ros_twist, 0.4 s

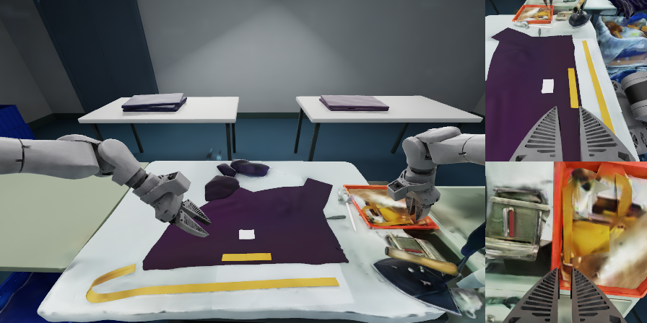R 575 -616 61, 3 -38 -93, 99 11 -1, 21. L 457 159 132, 0 -62 -79, -100 0 0, 36. Base. Camera 50 23 647, 84 2 -54, 2 -100 -1

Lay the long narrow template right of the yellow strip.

right_twist: {linear: {x: 0.004, y: 0.003, z: 0.002}, angular: {x: 0.01, y: -0.01, z: 0.00}}
right_gripper: {position: 0.023}
left_twist: {linear: {x: 0.000, y: 0.000, z: 0.000}, angular: {x: 0.00, y: 0.00, z: 0.00}}
left_gripper: {position: 0.037}
cmd_vel: {linear: {x: 0.000, y: 0.000}, angular: {z: 0.000}}
